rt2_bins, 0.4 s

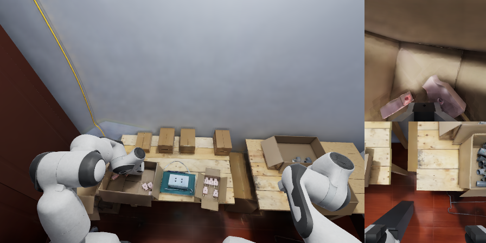R 259 -535 331, 0 2 -100, 3 -100 -2, 78. L 422 347 38, -5 51 -86, 15 -84 -52, 0. Camera -41 -50 1140, 63 3 -77, 5 -100 0

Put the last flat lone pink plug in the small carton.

0 128 128 128 128 128 128 0 120 116 128 118 126 131 255
